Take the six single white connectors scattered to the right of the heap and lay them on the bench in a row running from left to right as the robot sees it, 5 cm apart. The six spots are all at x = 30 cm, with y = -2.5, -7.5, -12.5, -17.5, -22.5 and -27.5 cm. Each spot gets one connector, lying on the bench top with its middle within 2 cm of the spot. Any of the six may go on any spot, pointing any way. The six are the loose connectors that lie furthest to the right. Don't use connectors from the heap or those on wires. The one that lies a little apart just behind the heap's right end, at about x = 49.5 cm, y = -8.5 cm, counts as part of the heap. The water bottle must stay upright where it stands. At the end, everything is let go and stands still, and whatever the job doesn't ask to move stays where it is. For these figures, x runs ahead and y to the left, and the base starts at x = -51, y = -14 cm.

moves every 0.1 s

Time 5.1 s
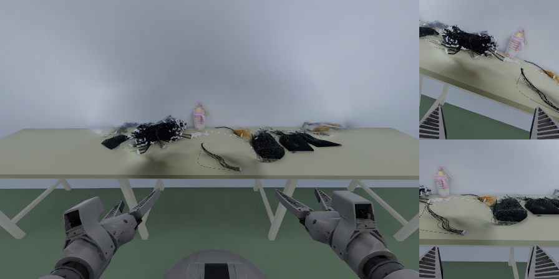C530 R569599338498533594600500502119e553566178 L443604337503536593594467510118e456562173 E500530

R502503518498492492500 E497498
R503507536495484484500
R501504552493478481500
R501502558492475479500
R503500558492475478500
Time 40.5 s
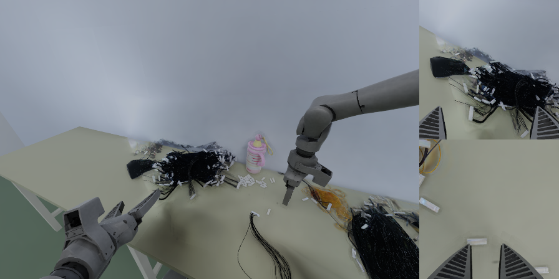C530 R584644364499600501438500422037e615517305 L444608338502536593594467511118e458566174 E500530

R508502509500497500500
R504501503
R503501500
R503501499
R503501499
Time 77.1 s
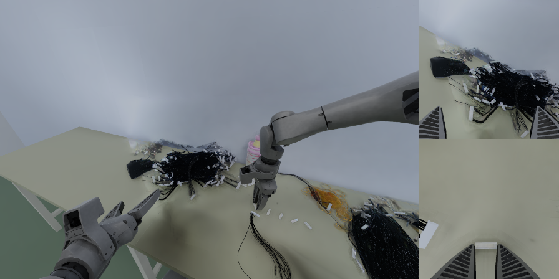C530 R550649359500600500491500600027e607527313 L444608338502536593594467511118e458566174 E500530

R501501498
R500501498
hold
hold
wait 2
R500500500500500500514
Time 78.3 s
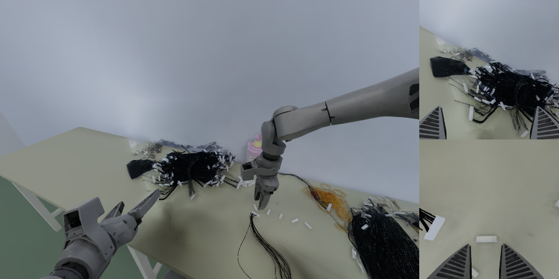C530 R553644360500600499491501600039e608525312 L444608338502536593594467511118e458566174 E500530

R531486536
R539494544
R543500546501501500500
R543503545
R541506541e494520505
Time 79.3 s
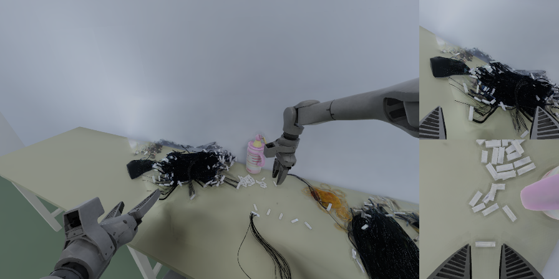C530 R583644393500600500493500600039e605533315 L444608338502536593594467511118e458566174 E500530

hold
hold
hold
hold
R501505500500501499500
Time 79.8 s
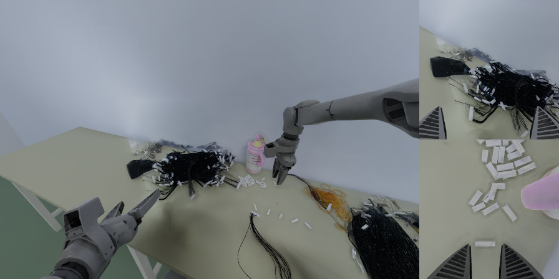C530 R583645393500600500492500600039e604533315 L444608338502536593594467511118e458566174 E500530

R501511500
R501511500
R501509500
R500505501
R500503501
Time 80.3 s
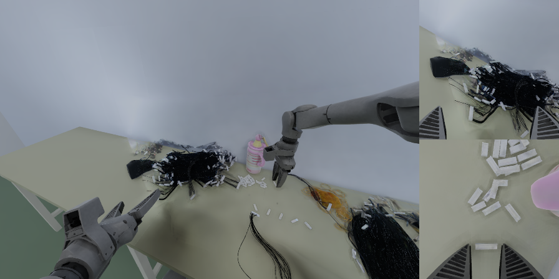C530 R583649392501600500493500600039e604535315 L444608338502536593594467511118e458566174 E500530

R499502501
R499502501
hold
R500501501
R500501501500500501495e498495502
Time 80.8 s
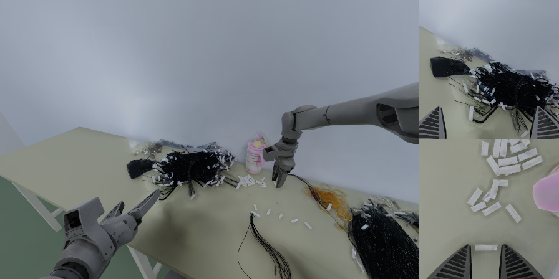C530 R583649392501600500493500600038e603536315 L444608338502536593594467511118e458566174 E500530

R500501501500500501495e498494502
R500499501500500500492
R500500500500500500492
R500500500500500500492
R500500500500500500494
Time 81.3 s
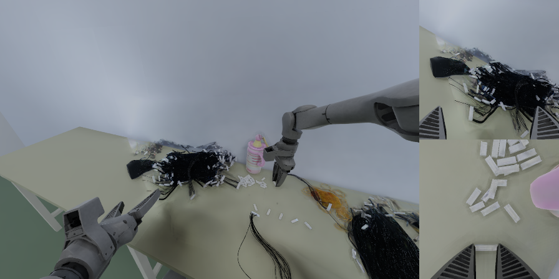C530 R583650393501600500493500600027e603534316 L444608338502536593594467511118e458566174 E500530

R500496500500500500495
R500493500500500500495
R500487499500500500506
R501483499
R501488500
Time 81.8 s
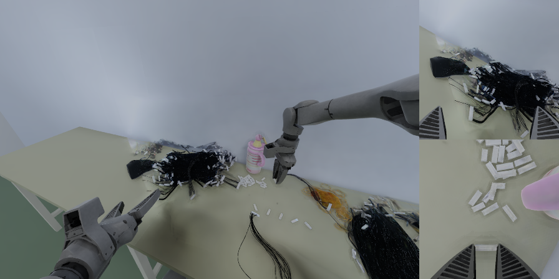C530 R583644393500600500492500600027e604531315 L444608338502536593594467511118e458566174 E500530

R501496500
R501500498
R501500498
hold
hold
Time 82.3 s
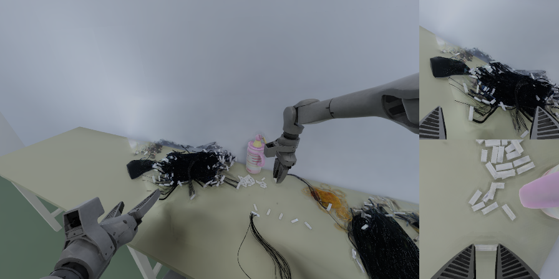C530 R583644393501600500493500600027e604530315 L444608338502536593594467511118e458566174 E500530

hold
R490499493
R479498486
R466496479
R458495474
R454495471
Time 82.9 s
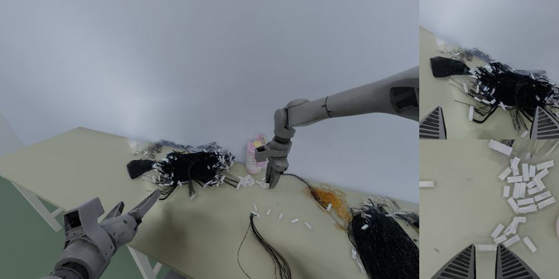C530 R568643382501600499493501600027e605526315 L444608338502536593594467511118e458566174 E500530

R452495471
R450497470
R450500469e489506508
R454504471e487512509
R459511468
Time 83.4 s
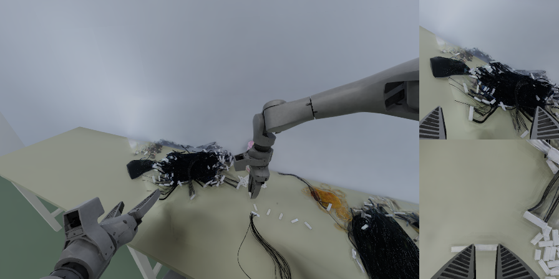C530 R544642367500600500494500600027e601526317 L444608338502536593594467511118e458566174 E500530

R472516478
R484519488
R492515495
R496509498
R499504501
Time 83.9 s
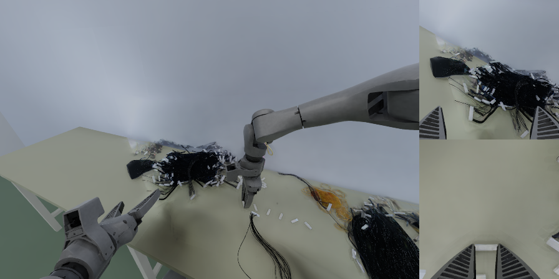C530 R538649362501600500493500600027e597530319 L444608338502536593594467511118e458566174 E500530

R499501502
R499500502
R498500502
R498500502
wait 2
R500500501500501500514
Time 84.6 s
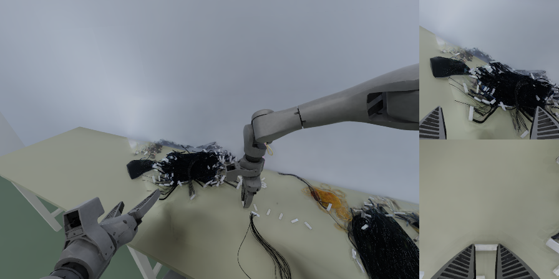C530 R538649362501600500493500600029e597530319 L444608338502536593594467511118e458566174 E500530

R500499501500501500510
R500493500500500500505
R500487499
R501472499
R503460500
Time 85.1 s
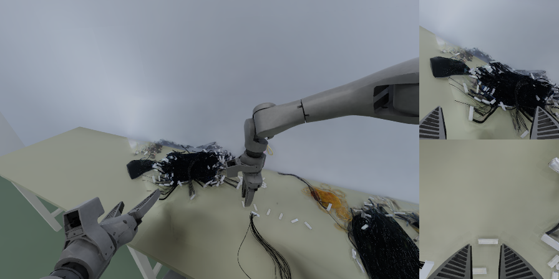C530 R538642362501600500493500600037e599526318 L444608338502536593594467511118e458566174 E500530

R519455498500500500540
R534455494500500500540
R547463494501500500535
R553470494502500501517e544489460
R554473492502500501508e543495455
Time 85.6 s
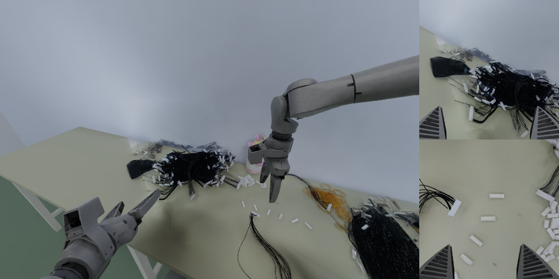C530 R559624357502600499493501600088e614516305 L444608338502536593594467511118e458566174 E500530

R555475488
R551474491
R547474493
R536479495
R525484498
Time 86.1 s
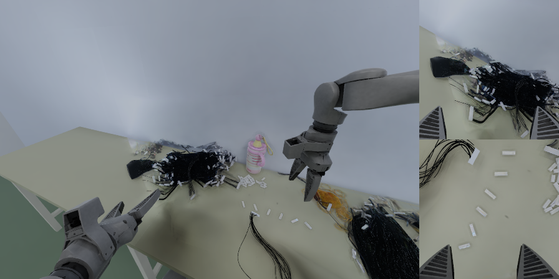C530 R583615352501600499493501600089e628515286 L444608338502536593594467511118e458566174 E500530

R513491499e504494488
R504496501e500492497
R500495505
R499498501
R499499500
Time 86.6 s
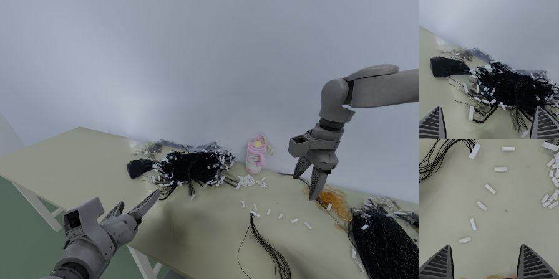C530 R585613352501600500493500600089e629514283 L444608338502536593594467511118e458566174 E500530

hold
hold
hold
hold
hold
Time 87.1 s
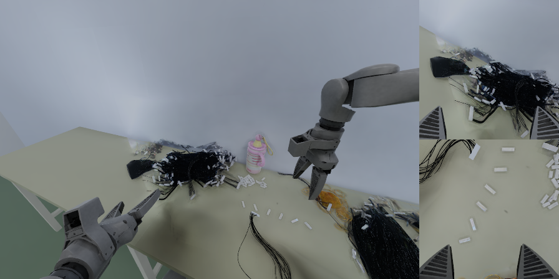C530 R585613352501600500493500600089e629514283 L444608338502536593594467511118e458566174 E500530

hold
hold
hold
hold
hold
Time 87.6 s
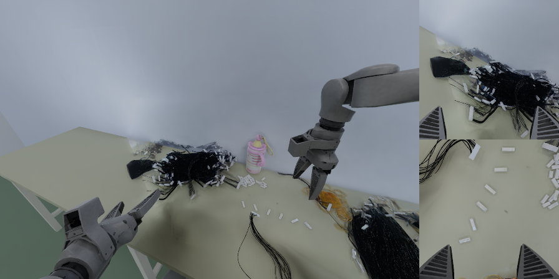C530 R585613352501600500493500600089e629514283 L444608338502536593594467511118e458566174 E500530

done
